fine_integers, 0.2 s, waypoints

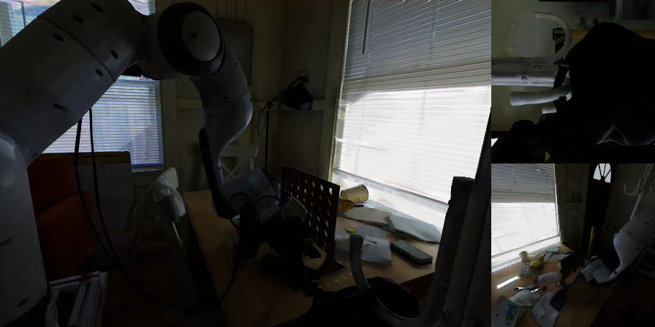R 464 -99 143, -18 -98 -1, 0 1 -100, 76. Camera 188 -392 430, 41 89 -21, 91 -42 2
46393,-9859,14334,-1950,-21356,21175,7588

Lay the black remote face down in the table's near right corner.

46078,-10342,14281,-2085,-21317,21040,8048
